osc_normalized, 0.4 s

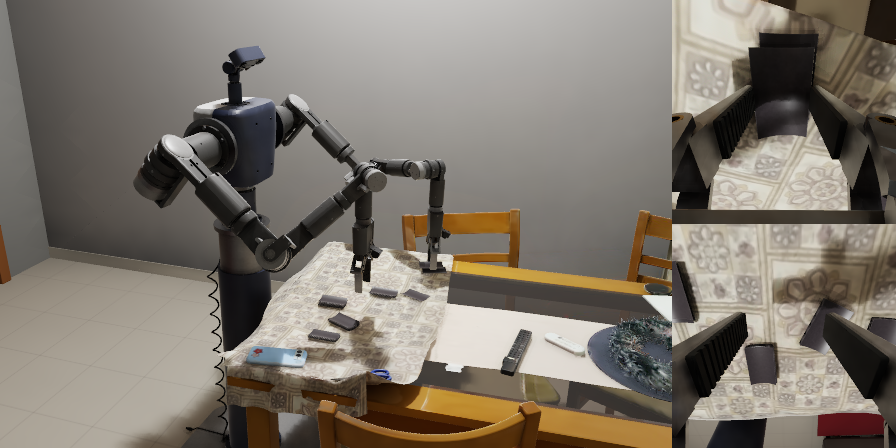R 477 -166 107, 0 1 -100, -1 -100 -1, 64. L 602 218 36, -1 1 -100, 35 -94 -1, 47. Camera 950 -1673 869, -32 88 -34, 94 35 0

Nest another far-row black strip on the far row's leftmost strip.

[0.000, 0.000, 0.000, 0.000, 0.000, 0.000, -0.75, 0.067, 0.014, -0.065, 0.004, -0.008, -0.007, -0.15]
